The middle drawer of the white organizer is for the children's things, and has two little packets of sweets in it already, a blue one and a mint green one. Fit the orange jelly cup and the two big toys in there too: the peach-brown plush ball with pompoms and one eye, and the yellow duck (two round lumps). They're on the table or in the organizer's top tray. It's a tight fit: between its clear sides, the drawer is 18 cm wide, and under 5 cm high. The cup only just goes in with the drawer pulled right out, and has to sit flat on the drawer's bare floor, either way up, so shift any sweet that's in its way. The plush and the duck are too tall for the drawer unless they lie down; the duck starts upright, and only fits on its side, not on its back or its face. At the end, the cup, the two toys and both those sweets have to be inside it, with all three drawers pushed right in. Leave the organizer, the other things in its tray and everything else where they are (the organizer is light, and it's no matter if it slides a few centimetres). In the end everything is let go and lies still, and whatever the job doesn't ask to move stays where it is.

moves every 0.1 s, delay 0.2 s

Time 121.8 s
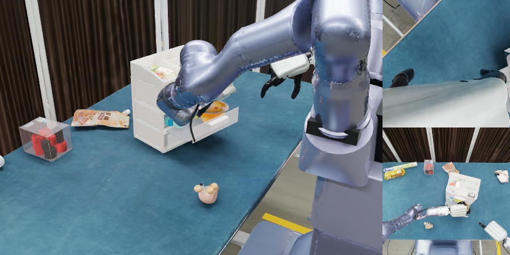C529 R566645556484599495407483468097e631550570 L516643540478584549570479568097e503575438

L503484468489491481500
L494496458487489479500
L491503454488489479500
L487513450488488479500
L486515449488489479500
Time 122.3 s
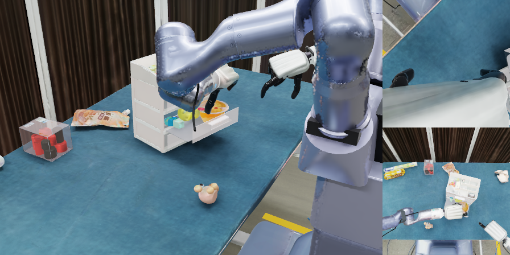C529 R566645556484599495407483468097e631550570 L518636522501595531551473581097e494563423

L483518449488489478500
L482519450489489479500
L481523450489489479500
L481524451490489479500
L482526453490489479500
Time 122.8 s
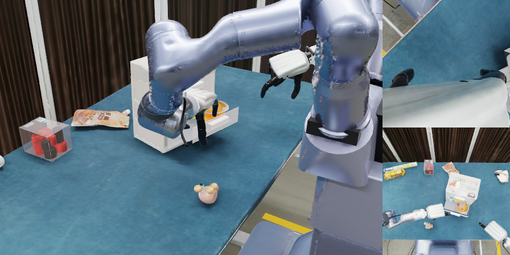C529 R566645556484599495407483468097e631550570 L510644499533593515524476594097e492560412

L484527455490490479500
L487529460490490479500
L489530463490490479500
L500528474492491481500
L509526484493493485500
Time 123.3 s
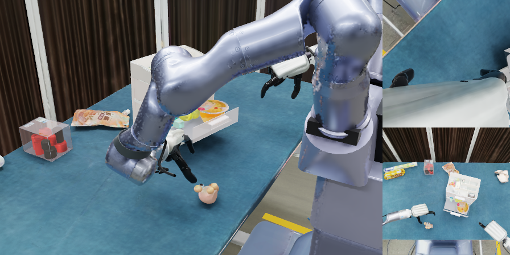C529 R566645556484599495407483468097e631550570 L500657476566575510495491599097e495569409

L510515494497497492500
L504505498
hold
hold
hold
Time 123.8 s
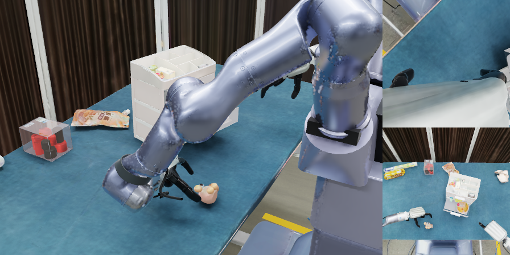C529 R566645556484599495407483468097e631550570 L502666471577563511486500599097e500581409

L509507501500500499474
L517514503500500499474
L521517504500500499490
L519515503
L514511502
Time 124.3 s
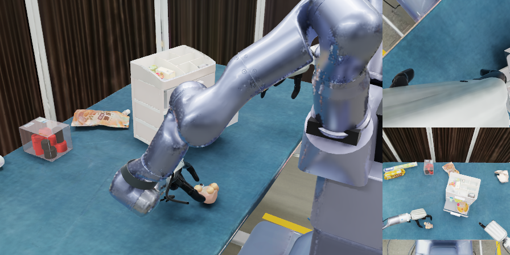C529 R566645556484599495407483468097e631550570 L506669471577563510486500599075e502583409

L510509502
L505505502
L502502501
hold
hold
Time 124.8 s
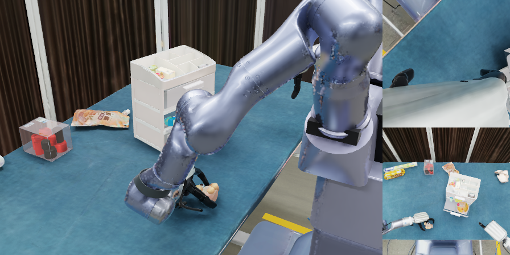C529 R566645556484599495407483468097e631550570 L512673472577562511486500599075e504586409

hold
L499500500500500500495
L500500500500500500495
L500500500500500500494
L501500500500500500494
L500500500500500500494
L499500500500500500494
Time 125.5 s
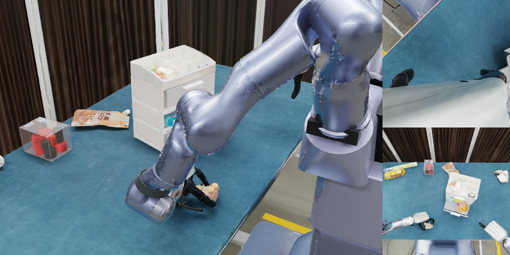C529 R566645556484599495407483468097e631550570 L512673472577563511486500599066e504586409

L500500500500500500494
L502500500500500500494
L501500500500500500494
L498500500500500500494
L498500500500500500494
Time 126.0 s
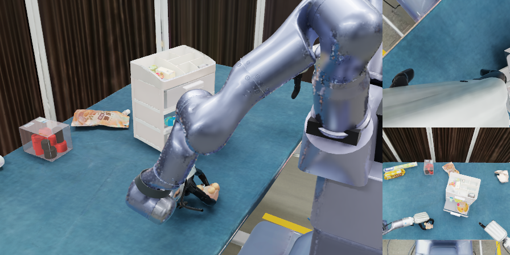C529 R566645556484599495407483468097e631550570 L512673472577562511486500599052e504586409

L502500500500501500494
L502500499500501500494
L501500499500500500494
L500500500500500500494
L499500500500500500494
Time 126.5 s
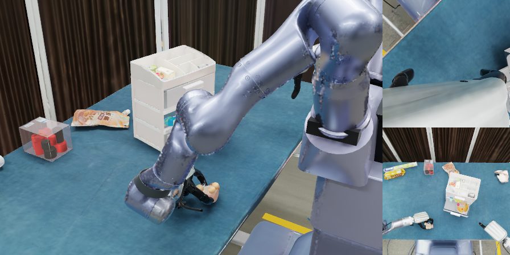C529 R566645556484599495407483468097e631550570 L512673472577563511486500599038e504586409

L499500500500500501494
L501500500500500500495
L499500500500500500495
L499500500500500500507
hold
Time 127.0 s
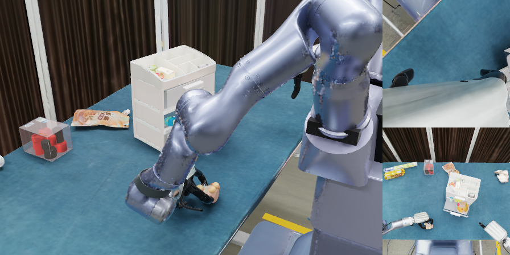C529 R566645556484599495407483468097e631550570 L511673472577563511486500599036e503585409

hold
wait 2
L500486501500501502500
L501473502501501504500
L498459516504501513500
L502455528507503521500
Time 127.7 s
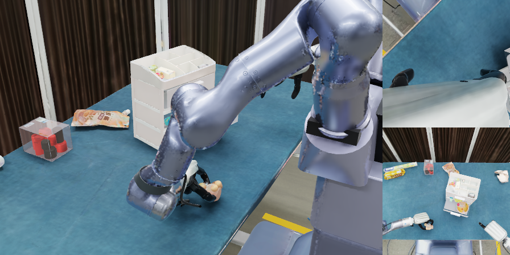C529 R566645556484599495407483468097e631550570 L513670472576564510488499599036e501581408

L502452542508503523500
L499458547508502524500
L495462551509502523500
L491465553509502523500
L486471554510502523500
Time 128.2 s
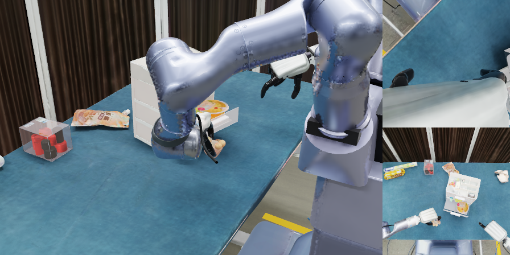C529 R566645556484599495407483468097e631550570 L513646493540590518501480598036e494564403

L485474555510502522500
L480485552510502523500
L479492550511502522500
L486508535508501517500
L494518524506501511500
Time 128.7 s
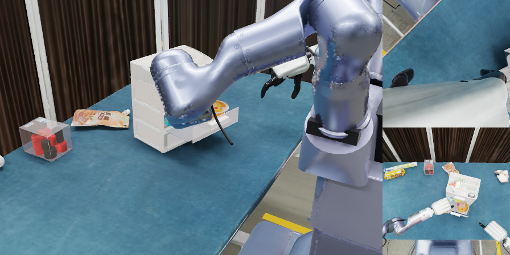C529 R566645556484599495407483468097e631550570 L503637520499594534517467593036e496571410

L499527514503501505500
L502527510
L502520507
L502514505
L501506503
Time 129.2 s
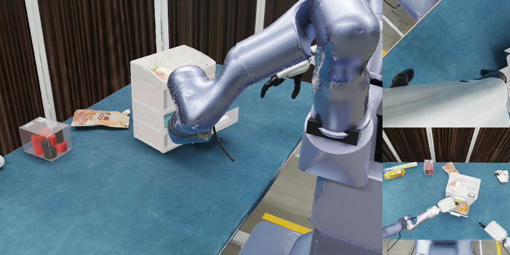C529 R566645556484599495407483468097e631550570 L501648528490592539521464591036e501581420

L501502501
hold
hold
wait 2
R493505490502501502500 L500500500500500500529
R486509480504502504500 L500500500500500500529
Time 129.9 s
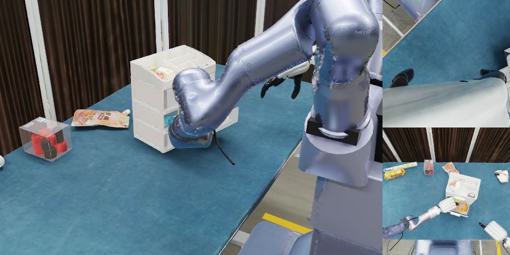C529 R566645556484599495407483468098e631552569 L501650529490591539521463591036e502583423

R478514467504504508500 L500500500500500500513
R472517462507507510500 L500500500500500500505
R469518458505508511500 L502490496
R468517460503507511500 L503480492
R473514473503506509500 L499475489
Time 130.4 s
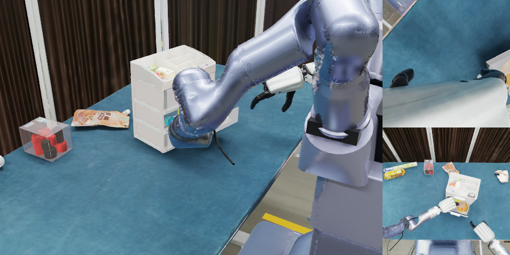C529 R555651541470595510408474471098e635570563 L503648528490591539523464590053e501581421

R477510481501506508500 L498477487499498499500
R487505492501504504500 L494478484
R495501496 L489479482
L476476475
L469474469
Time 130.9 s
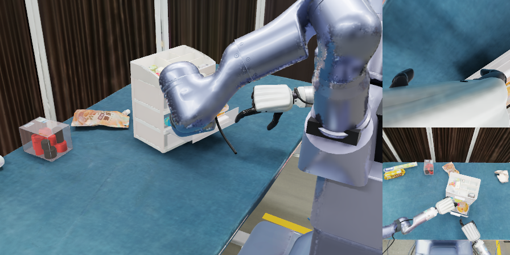C529 R546656533462591516409466476098e635588553 L502637522491591539521463591053e497574412

L461474465
L460475465
L461476467
L463477469
L473481476
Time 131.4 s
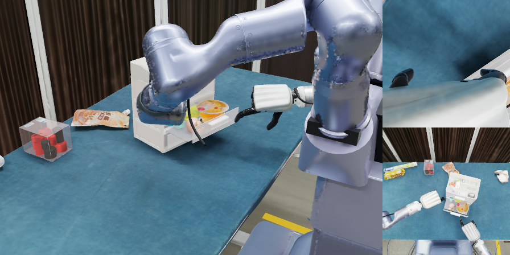C529 R546656533462591516409466477098e636588553 L484623505492592539520463591053e493556401

L480485482
L491493491
L496498497
hold
hold
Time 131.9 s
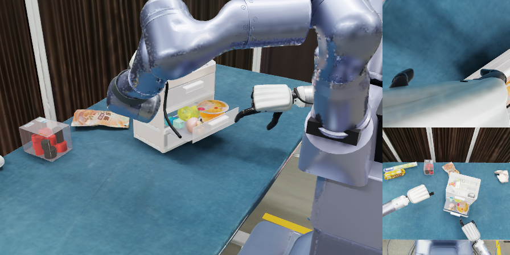C529 R546656533462591516409466477098e635588553 L475617498490592539520464591053e492547398

hold
R492500508 L500500500500500500540
R485500516 L500500500500500500540
R479499522 L499500499500500500525
R477500524 L499500500500500500511
R475500525 L500500500500500500506
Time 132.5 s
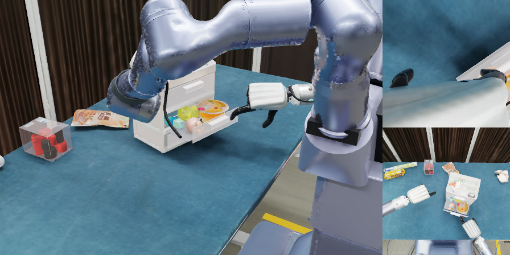C529 R542656537462591516409466477098e633588555 L475617498490592539521464591091e492547398

R475499525
R477499523501499501500
R479499522
R483499517
R486499514
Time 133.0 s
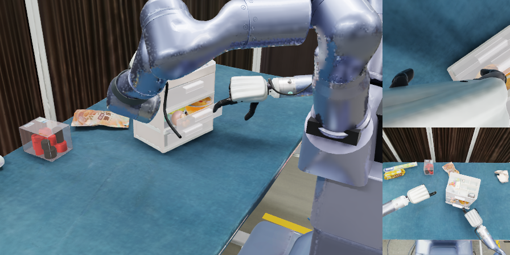C529 R530656549461591516409465477098e624586560 L475617498490592539521464591097e492547398

R489500510
R490500509
R494499505
R497499501
R507496492
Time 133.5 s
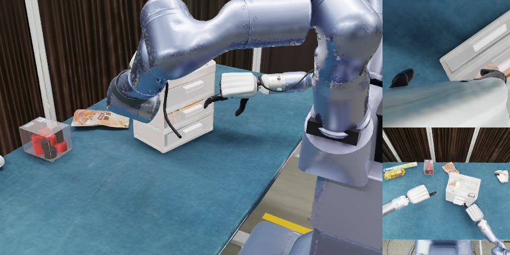C529 R525656555461591516409465476098e620585562 L475617498490592539521464591097e492547398

R515492484
R524490477
R528488474
R524490477
R519493483
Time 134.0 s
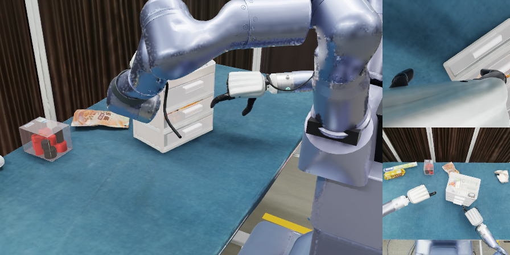C529 R532651547461590517409465476098e626584561 L475617498490592539521464591097e492547398

R510497491
R504499497
hold
hold
hold
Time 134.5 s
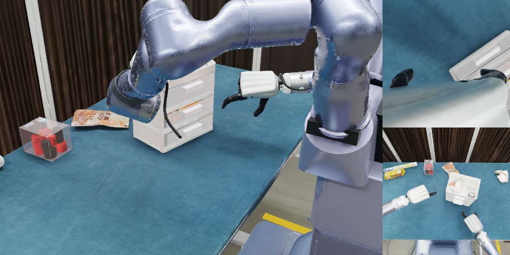C529 R537650542461591516409465476098e631583560 L475617498490592539521464591097e492547398

hold
hold
hold
hold
hold
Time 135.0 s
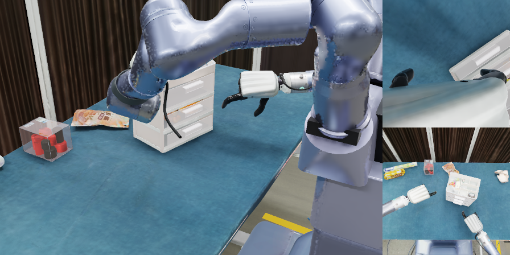C529 R537650542461591516409465476098e631583560 L476617498490592539521464591097e492547398

hold
hold
hold
hold
hold
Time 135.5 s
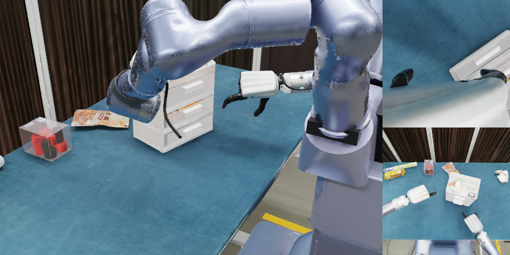C529 R537650542461591516409465476098e631583560 L476617498490592539521464591097e492547398

hold
hold
hold
hold
hold
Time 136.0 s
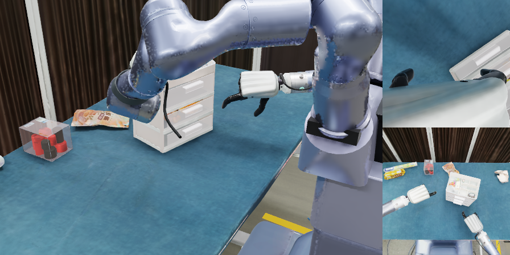C529 R537650542461591516409465476098e631583560 L476617498490592539521464591097e492547398

done
